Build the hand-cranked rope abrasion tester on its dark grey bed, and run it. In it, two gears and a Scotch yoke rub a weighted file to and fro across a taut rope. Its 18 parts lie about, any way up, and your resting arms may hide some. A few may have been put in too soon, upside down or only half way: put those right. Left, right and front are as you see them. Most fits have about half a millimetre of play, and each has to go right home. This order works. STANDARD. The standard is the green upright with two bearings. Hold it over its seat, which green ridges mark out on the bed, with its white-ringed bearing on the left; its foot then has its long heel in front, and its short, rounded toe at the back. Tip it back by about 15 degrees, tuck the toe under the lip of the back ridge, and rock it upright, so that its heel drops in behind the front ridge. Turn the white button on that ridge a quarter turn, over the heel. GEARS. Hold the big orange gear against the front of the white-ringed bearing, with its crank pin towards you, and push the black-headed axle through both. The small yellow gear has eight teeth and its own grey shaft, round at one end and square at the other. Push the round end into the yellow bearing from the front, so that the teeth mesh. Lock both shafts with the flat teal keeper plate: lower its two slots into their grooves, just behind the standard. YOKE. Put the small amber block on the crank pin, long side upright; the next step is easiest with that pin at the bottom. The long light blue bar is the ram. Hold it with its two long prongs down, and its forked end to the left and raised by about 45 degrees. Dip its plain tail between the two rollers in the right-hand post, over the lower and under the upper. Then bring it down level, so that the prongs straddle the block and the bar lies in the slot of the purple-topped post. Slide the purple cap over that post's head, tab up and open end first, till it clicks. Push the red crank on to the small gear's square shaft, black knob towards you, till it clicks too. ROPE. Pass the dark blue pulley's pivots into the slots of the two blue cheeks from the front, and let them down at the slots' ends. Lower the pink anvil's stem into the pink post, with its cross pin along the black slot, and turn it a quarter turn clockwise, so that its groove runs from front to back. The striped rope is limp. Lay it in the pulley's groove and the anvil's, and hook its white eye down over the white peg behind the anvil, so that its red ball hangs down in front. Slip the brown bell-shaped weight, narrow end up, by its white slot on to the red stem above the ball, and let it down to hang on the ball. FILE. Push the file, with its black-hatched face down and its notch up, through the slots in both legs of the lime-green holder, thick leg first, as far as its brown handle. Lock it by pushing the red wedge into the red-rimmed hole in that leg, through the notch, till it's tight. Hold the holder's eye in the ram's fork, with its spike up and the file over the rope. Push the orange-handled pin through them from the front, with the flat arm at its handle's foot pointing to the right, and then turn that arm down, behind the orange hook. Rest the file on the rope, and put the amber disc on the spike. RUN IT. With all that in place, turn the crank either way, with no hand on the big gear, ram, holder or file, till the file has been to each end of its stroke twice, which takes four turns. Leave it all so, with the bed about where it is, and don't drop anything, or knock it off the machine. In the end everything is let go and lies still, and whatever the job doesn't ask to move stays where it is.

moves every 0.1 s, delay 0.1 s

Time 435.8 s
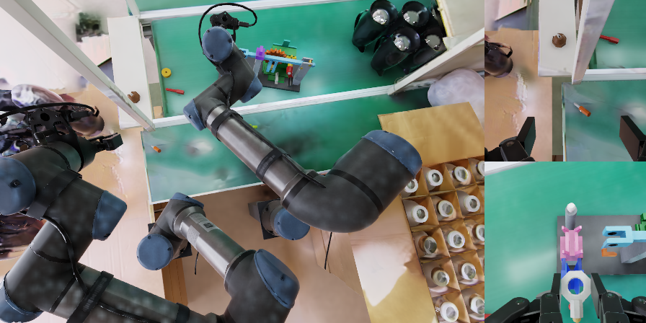C580 R494692380506587549599500489029 L413656289494588546598497518078

hold
hold
hold
hold
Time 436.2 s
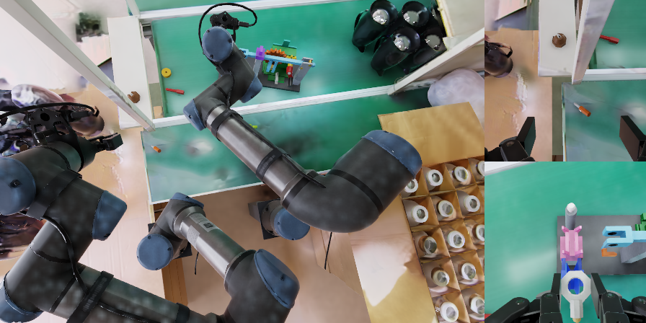C580 R494692380506587549599500489029 L413656289494588546598497518078

hold
hold
hold
hold
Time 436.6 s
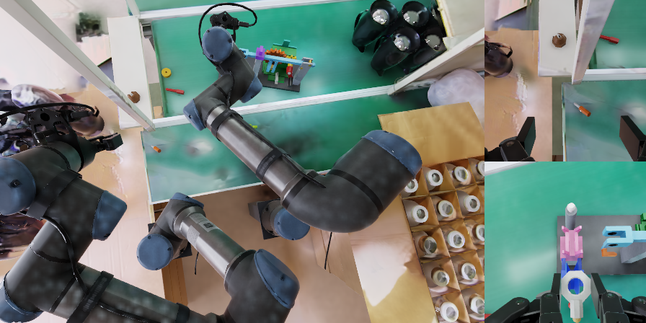C580 R494692380506587549599500489029 L413656289494588546598497518078

hold
hold
hold
hold
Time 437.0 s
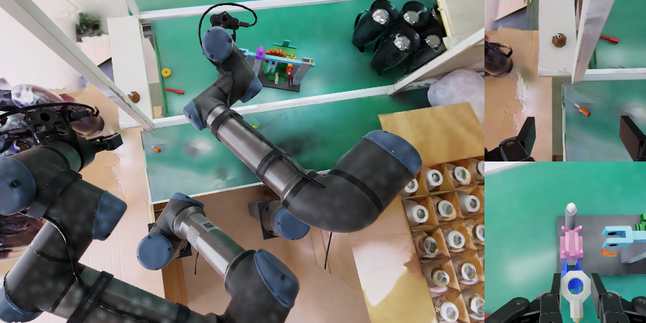C580 R494692380506587549599500489029 L413656289494588546598497518078

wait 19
R501500503
R501500506
R501501510
R501501512
R502501514
R502501515
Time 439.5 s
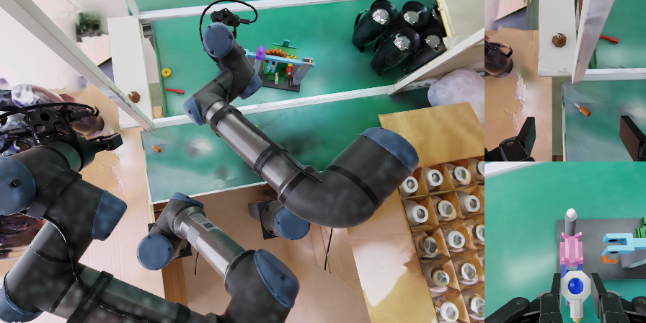C580 R495692384506587549599500488029 L413656289494588546598497518078

R502502516
R502502516
R502503517499500500490
R502503518
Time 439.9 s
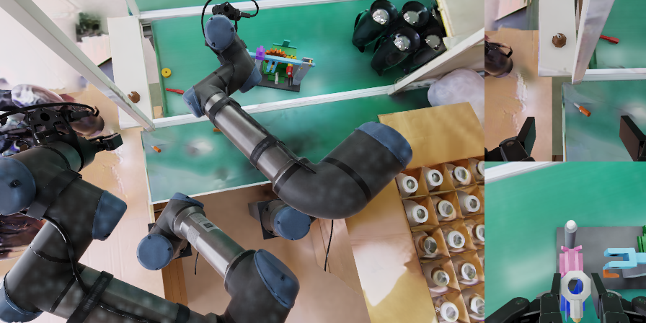C580 R496693390506587549599500488029 L413656289494588546598497518078

R502506519
R502507519
R502509521
R503509522
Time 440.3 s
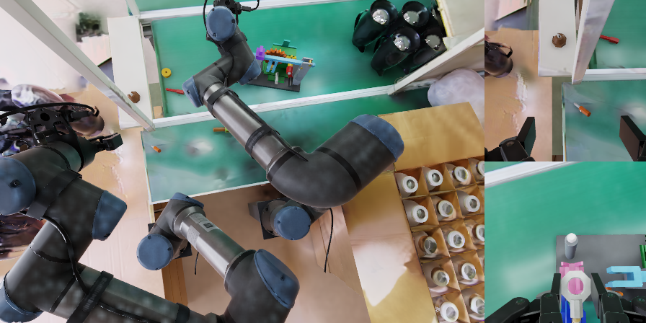C580 R496695396506587549599500488029 L413656289494588546598497518078

R503510522
R503510521
R502511521
R502511520
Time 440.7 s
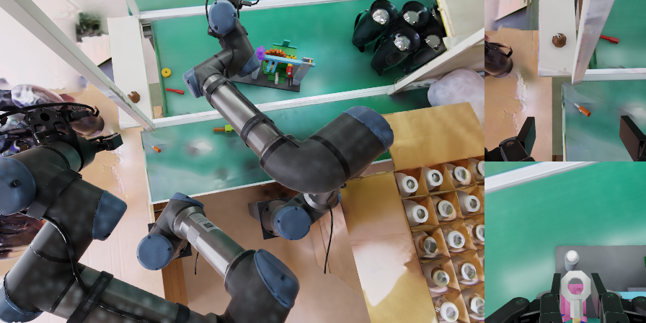C580 R497699405506587549599500488029 L413656289494588546598497518078

R502512518
R502513516
R502515513
R501515511
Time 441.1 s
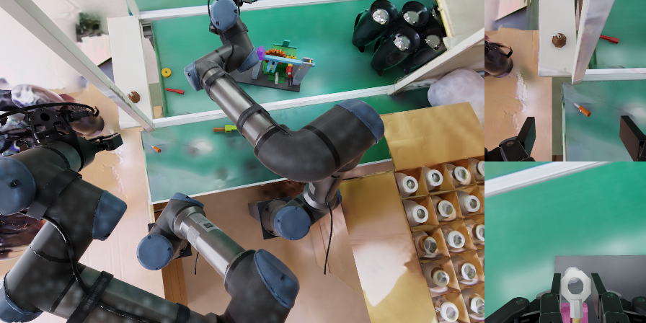C580 R498703411506587549599500488029 L413656289494588546598497518078

R501515508
R500514507
R500512503
R500511501
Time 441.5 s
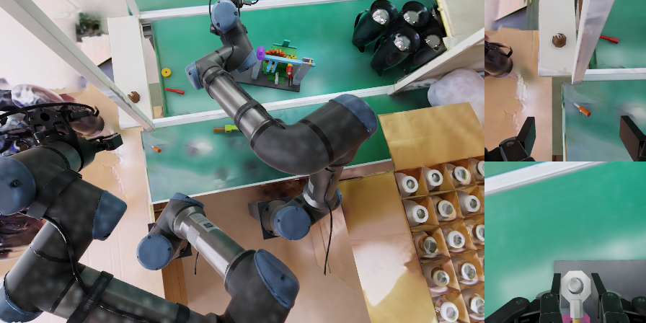C580 R498709414506587549599500488029 L413656289494588546598497518078

R500506500
R500504500
hold
hold
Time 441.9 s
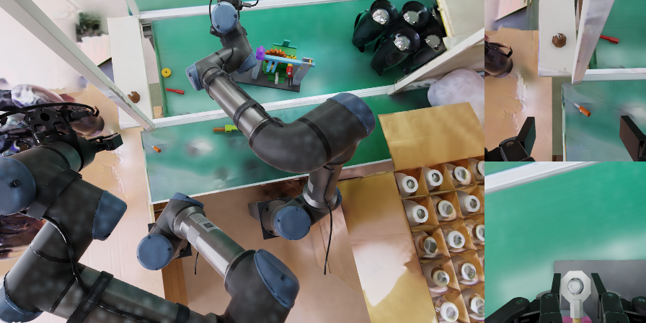C580 R498710414506587549599500488029 L413656289494588546598497518078

hold
R500502500
R500504500
R500505500
R501504499
R501504499
R500503500
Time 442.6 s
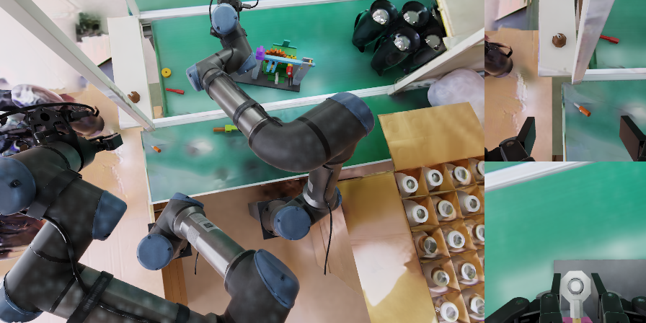C580 R498712414506587549599500488029 L413656289494588546598497518078

R500502500
R500502500
R500503500
R500503500
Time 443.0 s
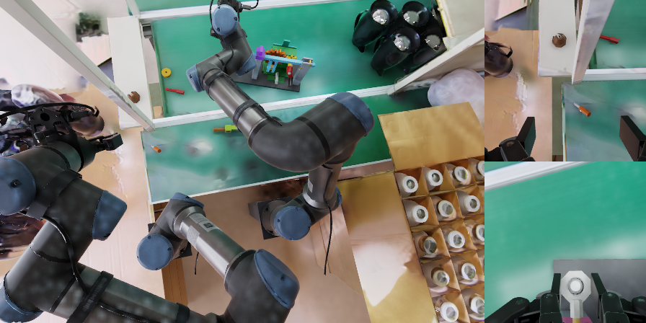C580 R498712414506587549599500488029 L413656289494588546598497518078

R500503500
R500503500
R500503500
R500503500
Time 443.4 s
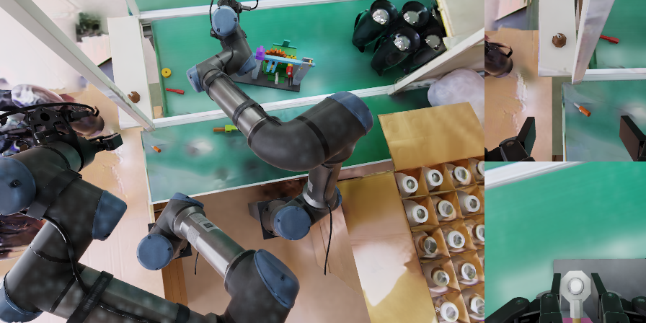C580 R498713414506587549599500488029 L413656289494588546598497518078

R500503500
R500503500
hold
hold
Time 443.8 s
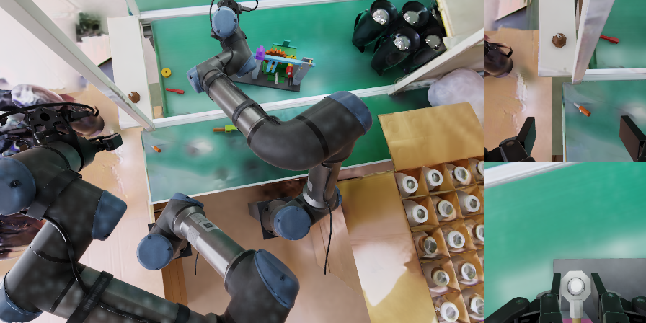C580 R498714414506587549599500488029 L413656289494588546598497518078

hold
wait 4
R500500500500501500518
R500500500500501500518
R500500500500500500518
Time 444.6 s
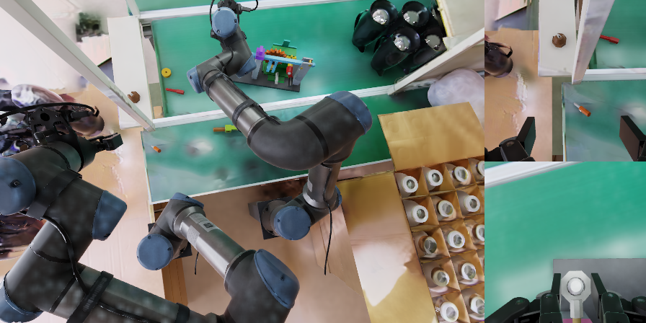C580 R498715414506587549599500488034 L413656289494588546598497518078

R500499500500500500513
hold
hold
hold
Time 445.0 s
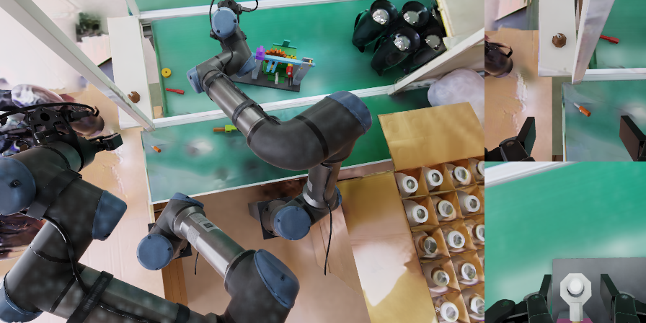C580 R498715414506587548599500488047 L413656289494588546598497518078

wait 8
R499493496
R499486492
R494476484500497500500
R491473479501495501500
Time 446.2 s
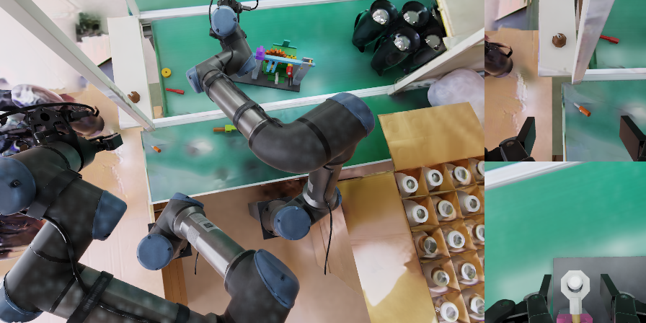C580 R498710411506587549599500488047 L413656289494588546598497518078

R475484474503486503500
R464498473504479505500
R445513468506467507500
R436518464507462508500
